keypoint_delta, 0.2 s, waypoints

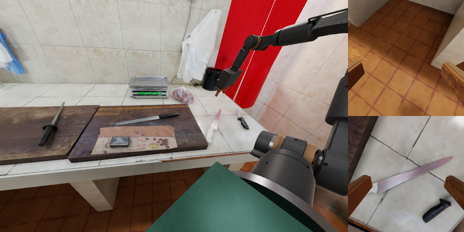R 307 287 660, -13 98 16, 77 -1 64, 72. L -643 775 47, -48 68 55, 77 3 64, 72. Base. Head -40 37. Camera 477, 4 59 81, 100 -7 0

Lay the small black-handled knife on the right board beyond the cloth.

R500500500504500503497500497 L500500500 B500500500
